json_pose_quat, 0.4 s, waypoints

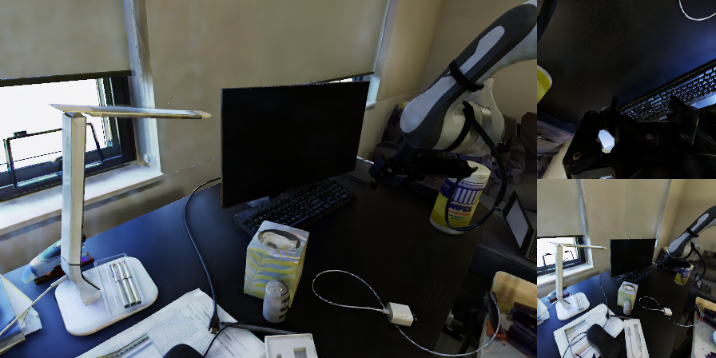R 264 425 177, 14 31 -94, -77 63 9, 88. Camera -543 243 571, 73 51 -46, 60 -79 8
{"arm": {"position": [0.264, 0.425, 0.177], "rotation": [0.133, -0.415, 0.893, 0.113], "gripper": 0.088}}

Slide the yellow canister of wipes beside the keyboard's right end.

{"arm": {"position": [0.363, 0.314, 0.120], "rotation": [0.243, -0.337, 0.909, -0.021]}}
